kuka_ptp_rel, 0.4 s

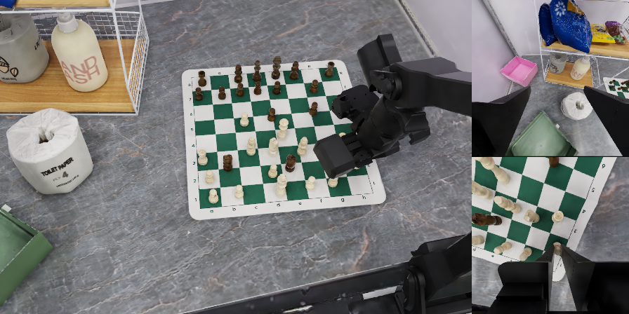R joints -1 85 44 -39 -2 -14, 262 -300 30, 18 4 -98, 23 -97 0, 8. L joints 0 70 74 -44 0 0, 354 305 293, 77 0 -64, 0 -100 0, 86. Camera -125 3 712, 53 -12 -84, -21 -98 1

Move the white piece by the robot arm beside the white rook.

R: PTP_REL {A1 -0.09, A2 -0.08, A3 -0.51, A4 0.72, A5 -0.06, A6 -0.02}
R: GRIP(27.3)
